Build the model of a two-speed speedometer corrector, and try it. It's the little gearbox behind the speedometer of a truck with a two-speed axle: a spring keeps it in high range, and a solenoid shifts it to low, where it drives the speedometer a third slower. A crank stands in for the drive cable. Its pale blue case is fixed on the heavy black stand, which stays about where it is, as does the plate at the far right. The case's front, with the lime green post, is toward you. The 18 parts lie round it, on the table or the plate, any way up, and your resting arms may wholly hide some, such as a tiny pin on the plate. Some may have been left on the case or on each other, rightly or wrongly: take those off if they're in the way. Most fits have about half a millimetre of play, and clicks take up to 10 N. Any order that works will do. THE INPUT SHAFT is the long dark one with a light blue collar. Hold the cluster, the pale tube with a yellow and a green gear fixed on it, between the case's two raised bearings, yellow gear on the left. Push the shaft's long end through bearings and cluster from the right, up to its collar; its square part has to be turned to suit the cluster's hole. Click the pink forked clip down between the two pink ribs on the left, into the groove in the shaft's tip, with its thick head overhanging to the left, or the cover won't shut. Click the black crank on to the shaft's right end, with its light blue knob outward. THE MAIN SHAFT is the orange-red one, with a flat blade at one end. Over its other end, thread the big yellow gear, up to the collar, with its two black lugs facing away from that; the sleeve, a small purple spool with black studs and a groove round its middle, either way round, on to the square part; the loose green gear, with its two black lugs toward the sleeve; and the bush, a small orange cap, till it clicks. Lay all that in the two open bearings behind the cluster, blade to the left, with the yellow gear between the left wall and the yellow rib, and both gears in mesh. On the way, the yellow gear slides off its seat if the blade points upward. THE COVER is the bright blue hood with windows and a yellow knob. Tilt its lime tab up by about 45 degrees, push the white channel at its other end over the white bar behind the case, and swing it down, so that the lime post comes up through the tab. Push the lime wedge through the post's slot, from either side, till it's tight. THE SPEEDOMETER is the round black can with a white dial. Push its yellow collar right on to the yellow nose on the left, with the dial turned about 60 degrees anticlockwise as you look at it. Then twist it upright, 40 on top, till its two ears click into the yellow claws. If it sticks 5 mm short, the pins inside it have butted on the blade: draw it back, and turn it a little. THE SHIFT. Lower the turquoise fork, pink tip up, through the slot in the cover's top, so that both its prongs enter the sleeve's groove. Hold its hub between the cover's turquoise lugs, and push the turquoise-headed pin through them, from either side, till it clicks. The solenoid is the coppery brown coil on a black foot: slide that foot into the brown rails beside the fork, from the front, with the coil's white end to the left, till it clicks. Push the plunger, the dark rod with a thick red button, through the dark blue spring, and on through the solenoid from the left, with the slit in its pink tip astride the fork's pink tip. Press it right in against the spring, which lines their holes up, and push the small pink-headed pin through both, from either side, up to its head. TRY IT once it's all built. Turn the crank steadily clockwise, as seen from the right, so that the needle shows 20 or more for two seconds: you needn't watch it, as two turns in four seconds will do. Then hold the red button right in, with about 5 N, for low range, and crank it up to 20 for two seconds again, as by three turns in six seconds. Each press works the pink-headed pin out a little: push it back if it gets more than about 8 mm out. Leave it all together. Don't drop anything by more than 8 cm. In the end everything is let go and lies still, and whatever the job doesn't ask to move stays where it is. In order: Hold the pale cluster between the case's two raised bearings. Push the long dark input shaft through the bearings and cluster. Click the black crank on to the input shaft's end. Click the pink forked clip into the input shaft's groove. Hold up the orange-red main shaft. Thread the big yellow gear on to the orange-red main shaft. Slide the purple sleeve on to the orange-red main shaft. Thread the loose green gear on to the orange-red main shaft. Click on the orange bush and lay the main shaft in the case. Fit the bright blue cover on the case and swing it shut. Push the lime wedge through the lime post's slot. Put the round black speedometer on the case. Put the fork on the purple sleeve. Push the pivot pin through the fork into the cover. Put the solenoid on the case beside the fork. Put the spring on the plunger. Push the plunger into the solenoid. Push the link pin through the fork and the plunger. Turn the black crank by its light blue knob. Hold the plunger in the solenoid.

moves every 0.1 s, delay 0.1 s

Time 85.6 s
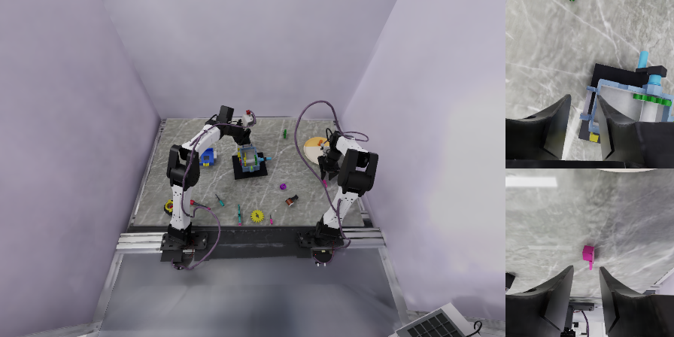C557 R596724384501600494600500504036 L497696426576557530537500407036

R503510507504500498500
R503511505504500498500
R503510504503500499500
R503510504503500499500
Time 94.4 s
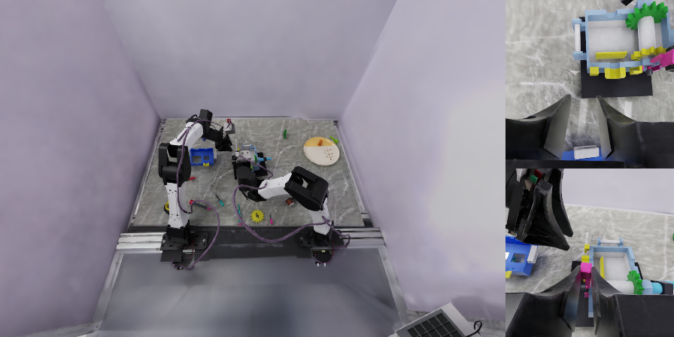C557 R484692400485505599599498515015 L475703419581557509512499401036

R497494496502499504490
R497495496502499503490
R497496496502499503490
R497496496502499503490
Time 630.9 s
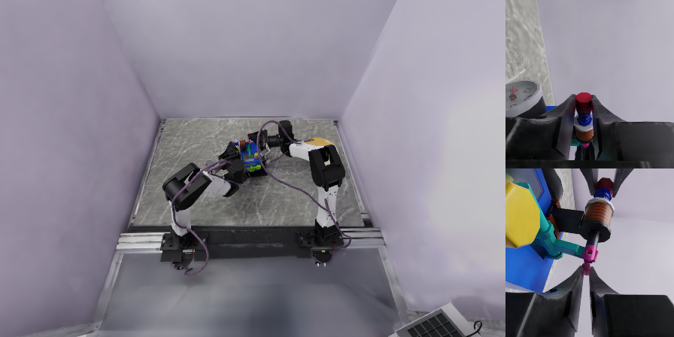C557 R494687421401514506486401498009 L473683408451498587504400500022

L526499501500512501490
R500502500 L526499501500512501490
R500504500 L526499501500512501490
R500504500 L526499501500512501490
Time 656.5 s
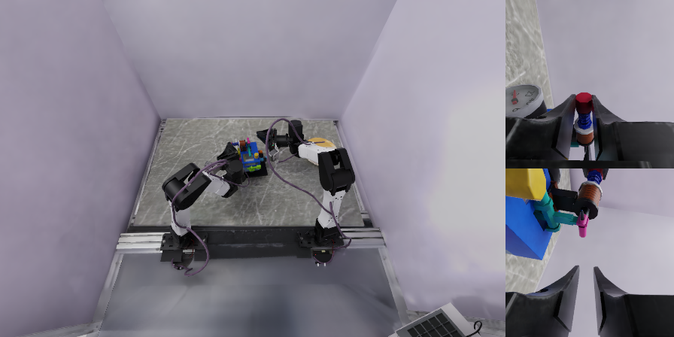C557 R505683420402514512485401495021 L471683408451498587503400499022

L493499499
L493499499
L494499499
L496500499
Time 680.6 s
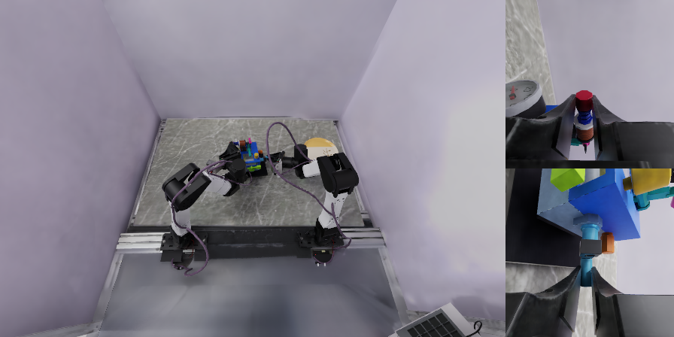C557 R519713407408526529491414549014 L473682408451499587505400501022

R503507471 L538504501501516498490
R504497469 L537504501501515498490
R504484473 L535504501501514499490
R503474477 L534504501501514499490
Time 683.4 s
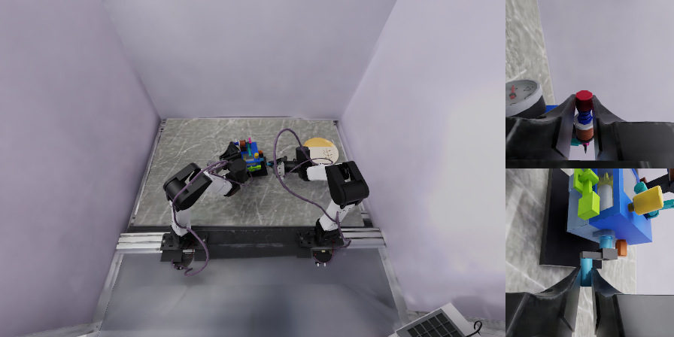C557 R520714399409535524488425565014 L473683408450499586504400501022

R493485538523499504490 L530504502500514500490
R495492523521499504490 L530504502500514500490
R498497502517498503490 L530504502500514500490
R500506486511498502490 L530504502500514500490
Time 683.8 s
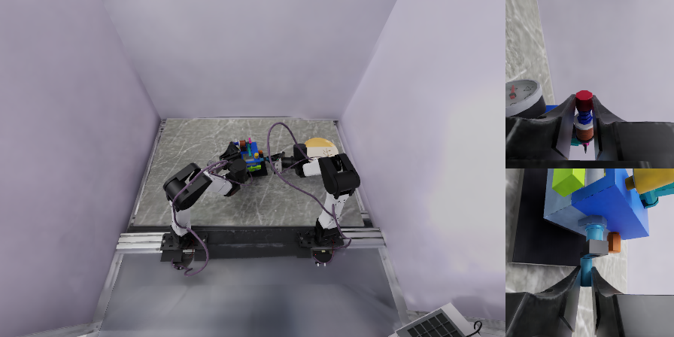C557 R519713407409529529491417554014 L473683408450499586504400501022

R502503474507499501490 L530504502500514500490
R503495471506499500490 L530504502500514500490
R504484473503500500490 L530504502500514500490
R503474477 L530504502500514500490
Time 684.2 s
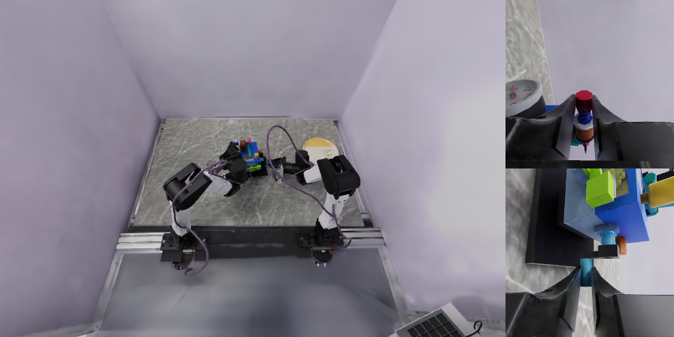C557 R521714399408526530492414550014 L473683408450499586504400501022

R501467490 L530504502500514500490
R499463500 L530504502500514500490
R497466514 L530504502500514500490
R496468526 L530504502500514500490
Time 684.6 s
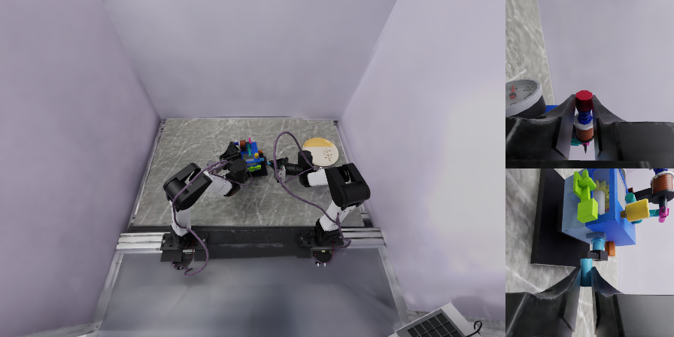C557 R521707396408529528491416554014 L473683408450499586504400501022

R494476536504500500490 L530504502500514500490
R493478545509500501490 L530504502500514500490
R491485549514500502490 L530504502500514500490
R491485551520500503490 L530504502500514500490
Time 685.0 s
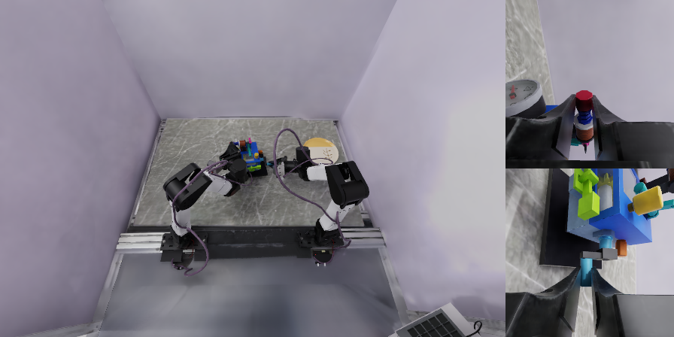C557 R520713399409535524488425565014 L473683408450499586504400501022

R493485538523500504490 L530504502500514500490
R495491523521499504490 L530504502500514500490
R498497502517498503490 L530504502500514500490
R500506486511498502490 L530504502500514500490
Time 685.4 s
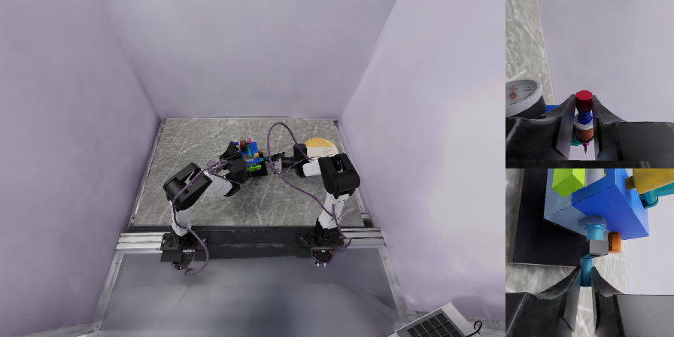C557 R519713407409528529491417554014 L473683408450499586504400501022

R501503474507498501490 L530504502500514500490
R502495471506499500490 L530504502500514500490
R504484473503500500490 L530504502500514500490
R503474476 L530504502500514500490
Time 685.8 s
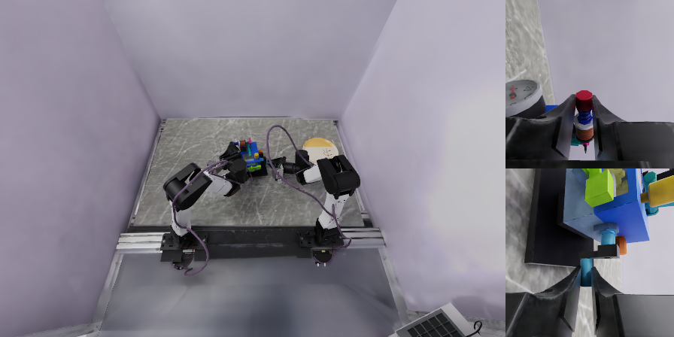C557 R521713398408526530492414550014 L473683408450499586504400501022

R501467490 L530504502500514500490
R499463500 L530504502500514500490
R498471504 L530504502500514500490
R497475514 L530504502500514500490
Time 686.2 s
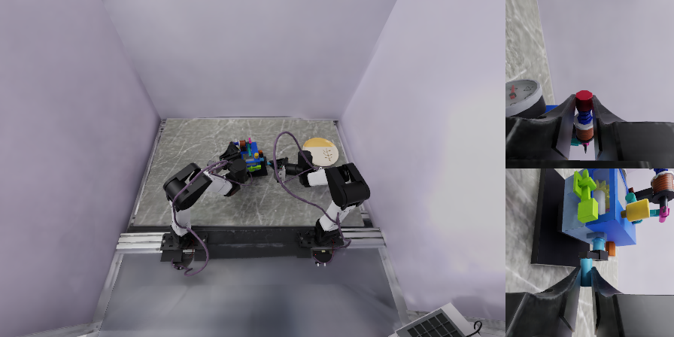C557 R521707396408527529491415552014 L473683408450499586504400501022

R496476520504500500490 L530504502500514500490
R496474525505500501490 L530504502500514500490
R495473525508500501490 L530504502500514500490
R495473528511500502490 L530504502500514500490
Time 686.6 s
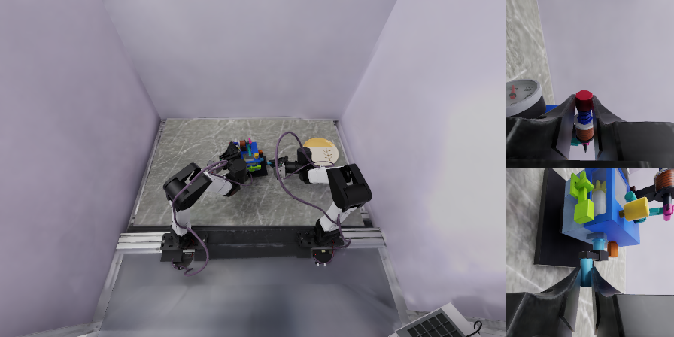C557 R521708395409532526489420559014 L473683408450499586504400501022

R494472531514500502490 L530504502500514500490
R494470533516500503490 L530504502500514500490
R493467535518500503490 L530504502500514500490
R493463535519499503490 L530504502500514500490
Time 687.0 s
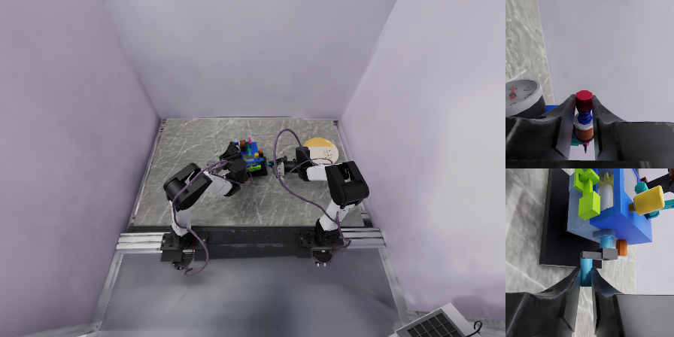C557 R521712397409534524488424564014 L473683408450499586504400501022

R493461536520499504490 L530504502500514500490
R493459535521499504490 L530504502500514500490
R493457532522499504490 L530504502500514500490
R494456530523499504490 L530504502500514500490
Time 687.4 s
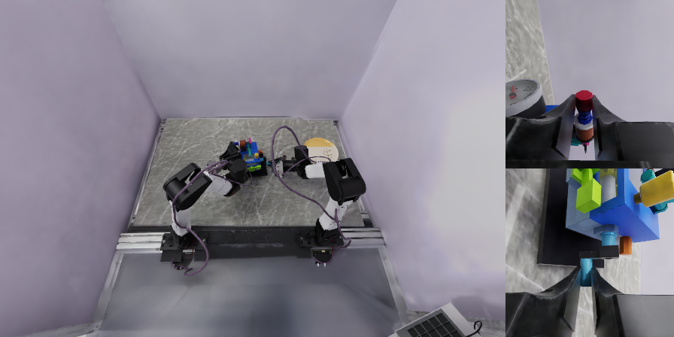C557 R520714399410536524488425565014 L473683408450499586504400501022

R494455528523499505490 L530504502500514500490
R494455528523499505490 L530504502500514500490
R494455528523499504490 L530504502500514500490
R494454528523499504490 L530504502500514500490
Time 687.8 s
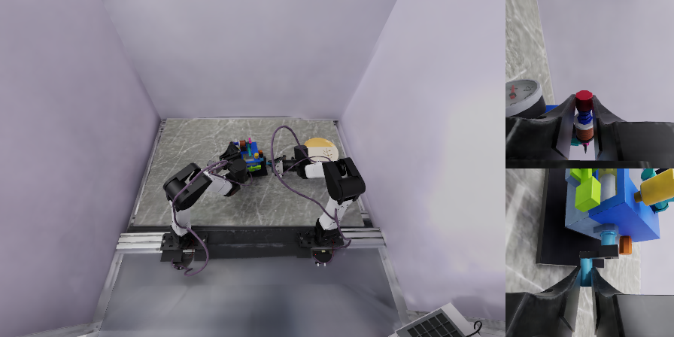C557 R520714399410536524488425565014 L473683408450499586504400501022

R494455527522499504490 L530504502500514500490
R494455526522499505490 L530504502500514500490
R495455525523499505490 L530504502500514500490
R495455523523499505490 L530504502500514500490
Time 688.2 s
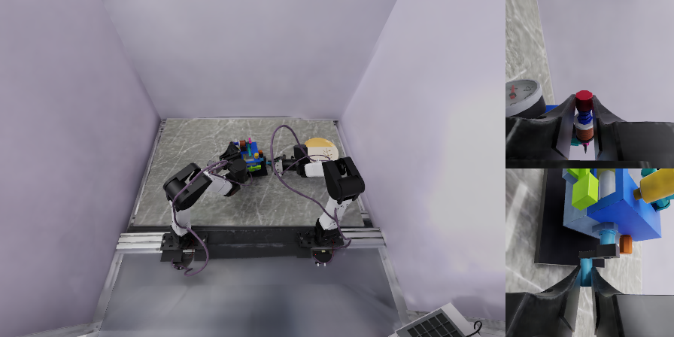C557 R520714400410537524487426566014 L473683408450499586504400501022

R495456522523498505490 L530504502500514500490
R495456522523498505490 L530504502500514500490
R495456521522498506490 L530504502500514500490
R495457521522499506490 L530504502500514500490
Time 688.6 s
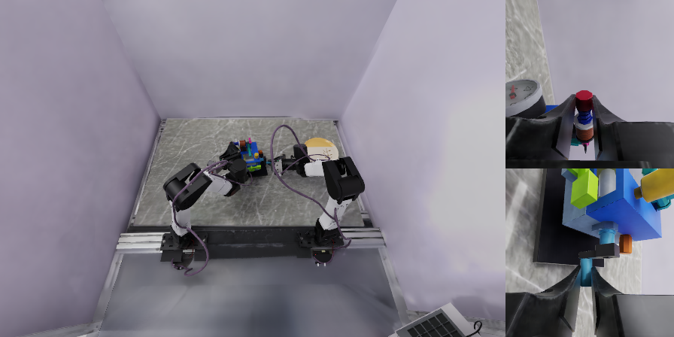C557 R520714401411538524486426566014 L473683408450499586504400501022

R495457520522499506490 L530504502500514500490
R494457520522499506490 L530504502500514500490
R495459514522499506490 L530504502500514500490
R496461509522499506490 L530504502500514500490
R497463503521498506490 L530504502500514500490
R498465497521498507490 L530504502500514500490
R499467493521498507490 L530504502500514500490
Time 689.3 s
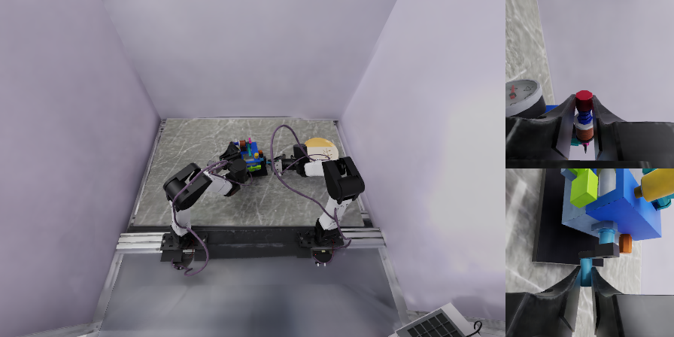C557 R520714401411538525486425565014 L473683408450499586504400501022

R499468490520498506490 L530504502500514500490
R499469489518498506490 L530504502500514500490
R499470492517498506490 L530504502500514500490
R499473493516499505490 L530504502500514500490
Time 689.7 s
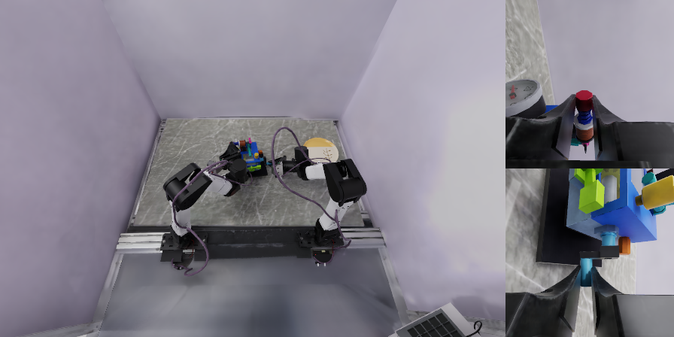C557 R521713398410535526487422561014 L473683408450499586504400501022

R499476494515499505490 L530504502500514500490
R499478493514499505490 L530504502500514500490
R499481492514499504490 L530504502500514500490
R499485495513500503490 L530504502500514500490
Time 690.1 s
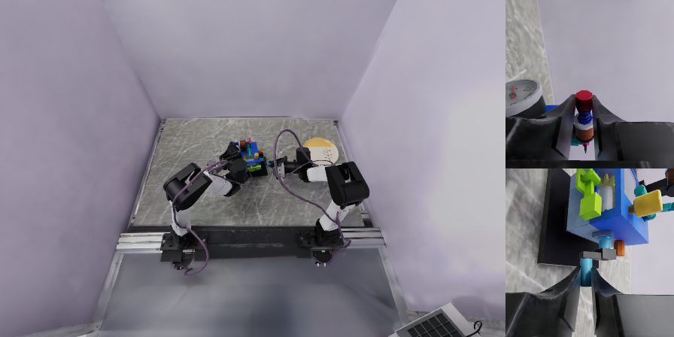C557 R521709396408531525489419558014 L473683408450499586504400501022

R498490497511501502490 L530504502500514500490
R500506497505503500490 L530504502500514500490
R499523484494500500490 L530504502500514500490
R499524483493499500490 L530504502500514500490
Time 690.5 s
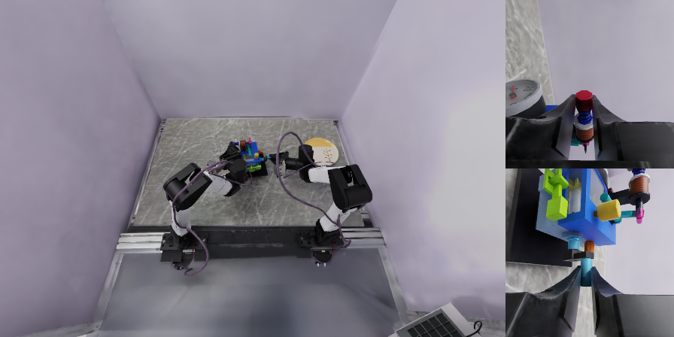C557 R521701400408525532491411544014 L474683408450499586504400501022

R499524482493499500490 L530504502500514500490
R500523482492499500490 L530504502500514500490
R500523483491499500490 L530504502500514500490
R501522486491499499490 L530504502500514500490
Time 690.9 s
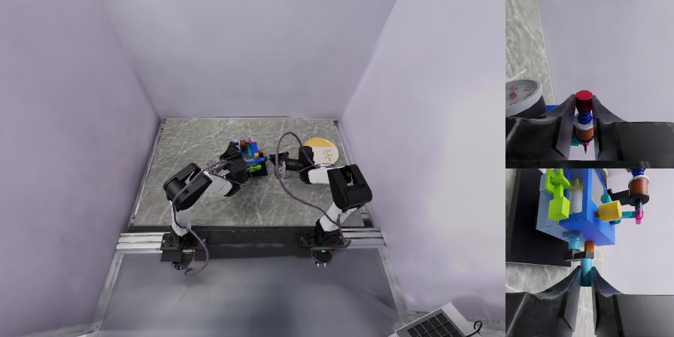C557 R521701399408523533492410542014 L474683408450499586504400501022

R501521488490499499490 L530504502500514500490
R501520489490499498490 L530504502500514500490
R501520489490499498490 L530504502500514500490
R501519490490499498490 L530504502500514500490
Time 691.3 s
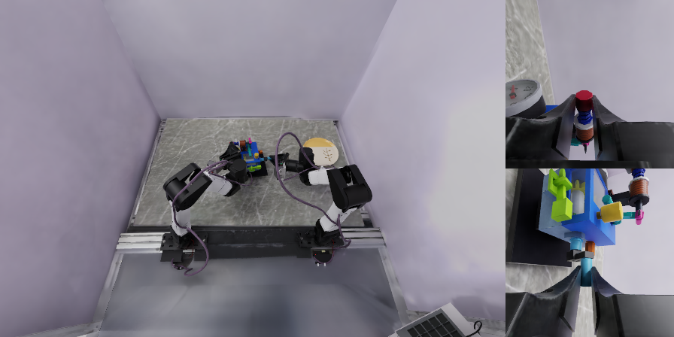C557 R521701399408522533493409542014 L474683408450499586504400501022

R501519490490499498490 L525504502500512500490
R501518491490499498490 L520503502500511500490
R501518491491500498490 L515503501500509500490
R501518492491500498490 L511503501500508500490
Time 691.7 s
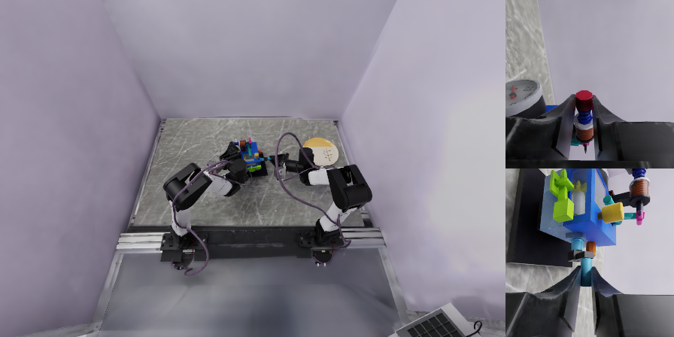C557 R521702398408522532493410542014 L474683408450499586504400501022

R501517493491500498490 L507502500500507500490
R501514495492501498490 L503502500500505500490
R501513496493501498490 L499502499500504500490
R502511498494501498490 L497501499500504500490
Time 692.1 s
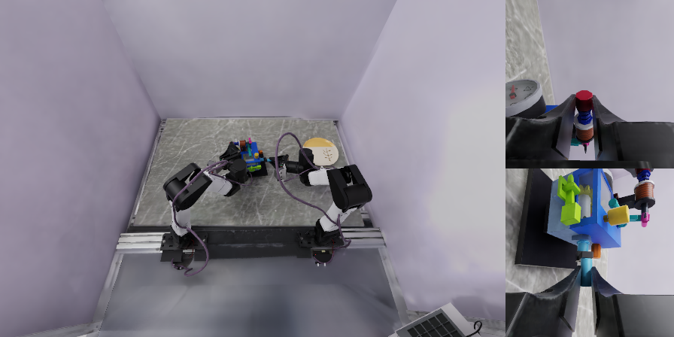C557 R521704396408524529492412546014 L473683408450499586504400501022

R502509499496502499490 L494501498500503500490
R502507501497502499490 L492501498500502500490
R501504502 L491501498
R501503502 L490500498500501500490
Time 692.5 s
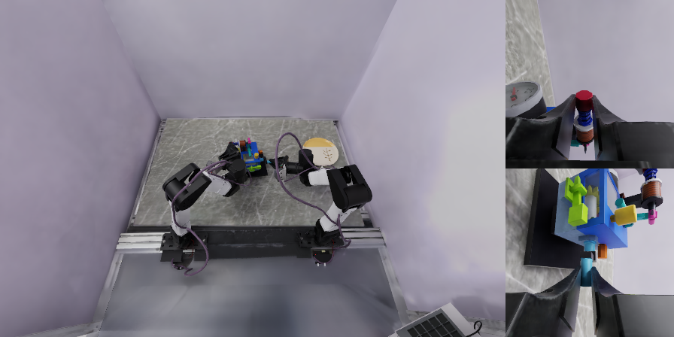C557 R521705396408525529491413548014 L472683408449499586504400501022

R501503502 L490500498
R501502502 L492500499
R501502502 L493500499
R501501503 L494500499
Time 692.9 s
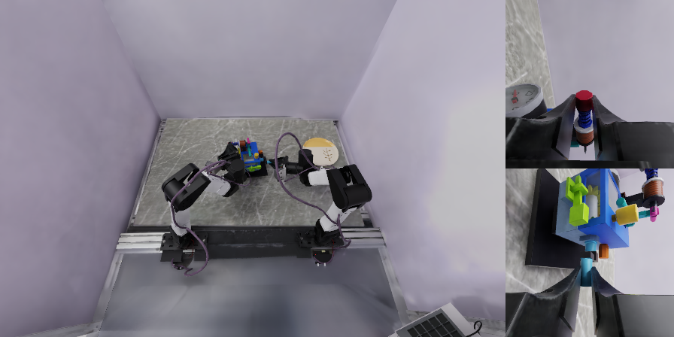C557 R521705396408526529491413549014 L472683407449499586504400501022

R501501502 L494500499
R501500502 L494500499
R501499503 L496500499
R501499503 L498501499
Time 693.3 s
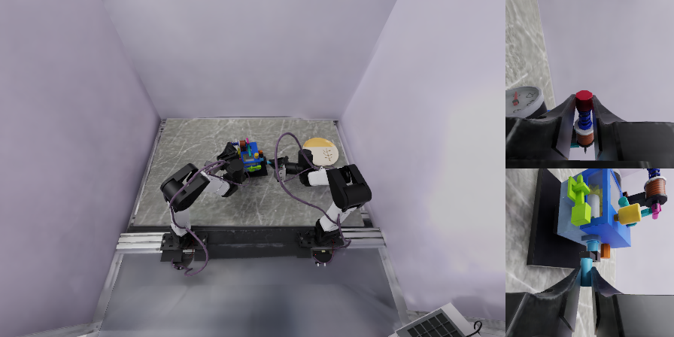C557 R521706395408526529491414550014 L470682407450499586504400501022

R501498503
R501498503
R501498503
R501498503
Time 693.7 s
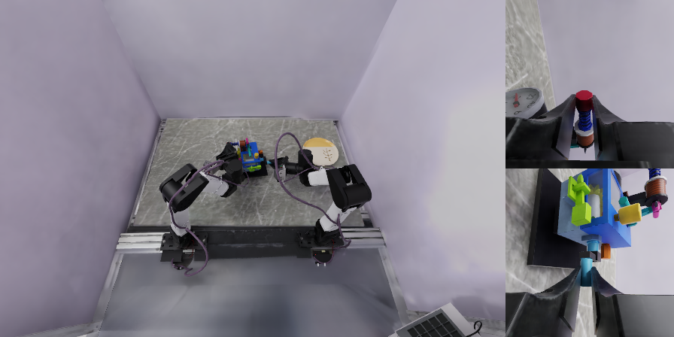C557 R521706395408526529491414550014 L470683407450499587504400501022

R501498502
R501498502
R501498502
R500498502
R500498502
R500498502
R500498502
R500498502
R500498501
R500498501
R500498501
R500498501
R500498501
R500498501 L500500500500500501517
L500500500500500501517
R500498501 L500500500500500500516
L499502500
L499503500498499502500
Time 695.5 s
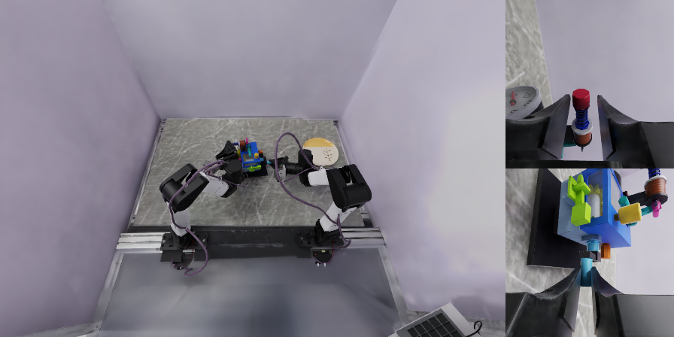C557 R521706395408526529491414550014 L470682407451498587503400499037

L499503500498499502500
L499503500
L499503500
L499502500
hold
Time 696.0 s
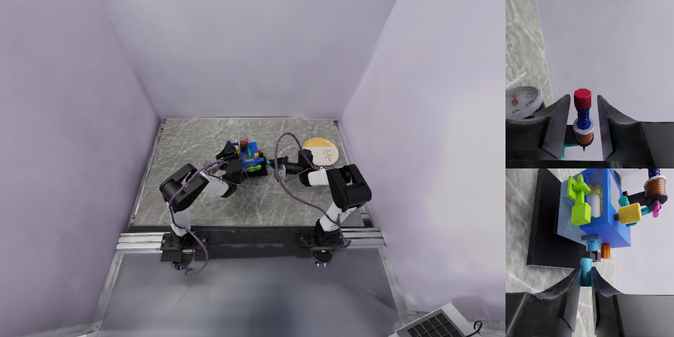C557 R521706395408526529491414550014 L470683407451499587504400501037

hold
hold
hold
hold
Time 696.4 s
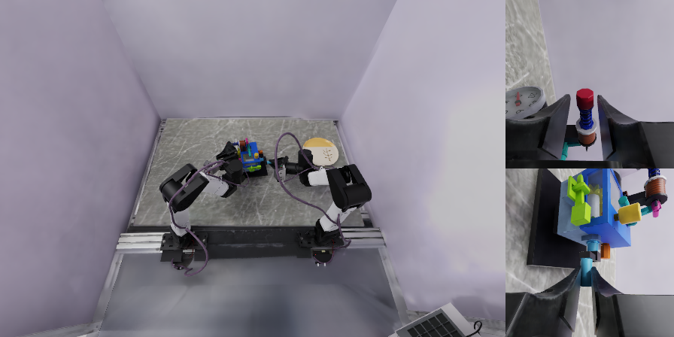C557 R521706395408526529491414550014 L470683407451499587505400501037

hold
hold
L500498500
hold
hold
L499498500
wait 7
R499483510
R499467520
R497472532
R496481543504502500490
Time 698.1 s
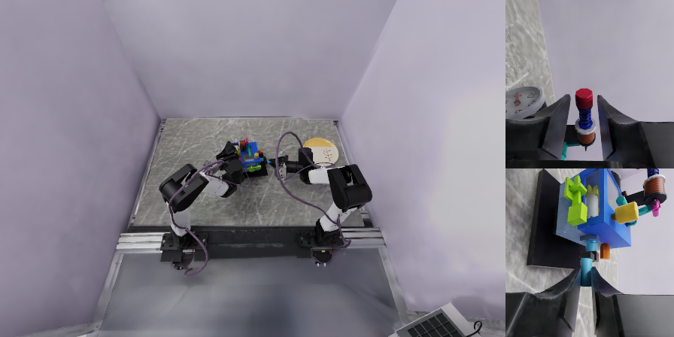C557 R520701400408526529491414551014 L470683407451499587505400501037

R497514532
R497529520503499501490
R499531511503498501490
R500537500
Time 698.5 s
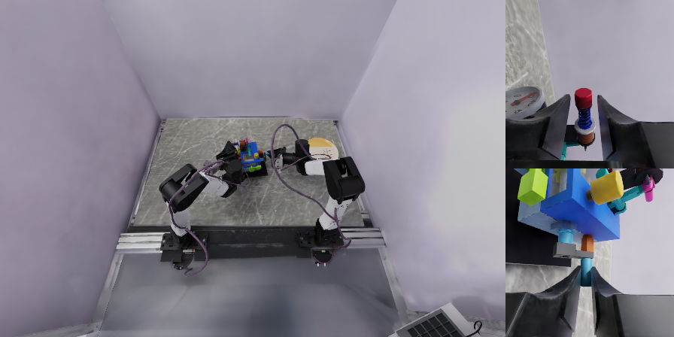C557 R519707409409527531491414550014 L470683407451499587504400501037

R501539490
R501531489
R504527479
R506523471497502498490
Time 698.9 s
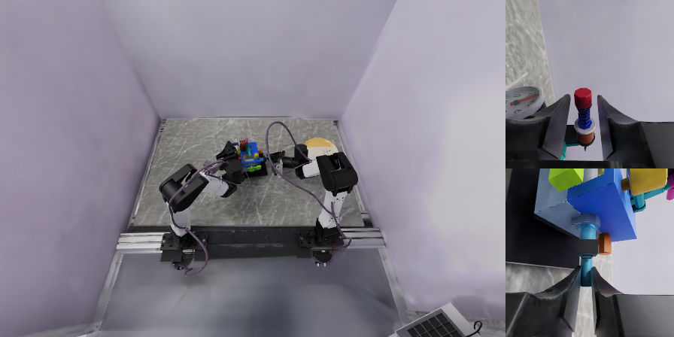C557 R518712408407522529492410544014 L470683407451499587504400501037

R508509462494502498490
R508490458493501498490
R506466468493500499490
R502448478496498501490
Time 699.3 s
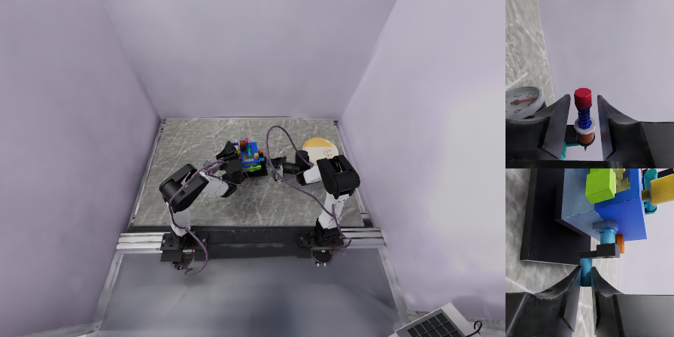C557 R521714399409528531490414550014 L470683407451499587504400501037

R498443498500498502490
R496441516505498503490
R494461532506498503490
R494482541508499503490
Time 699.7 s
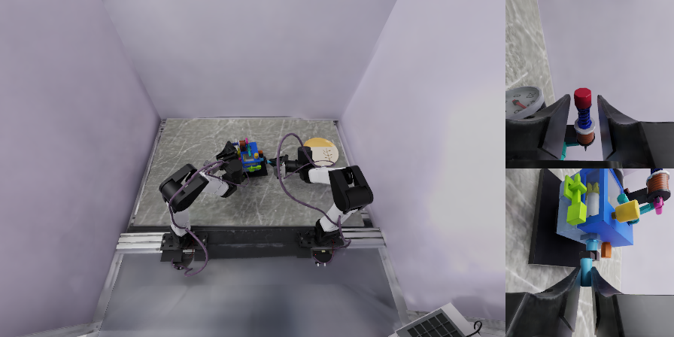C557 R520701400409529530490415552014 L470683407451499587504400501037

R495514530504499502490
R497529520504498502490
R498531511503498502490
R500537499501498502490
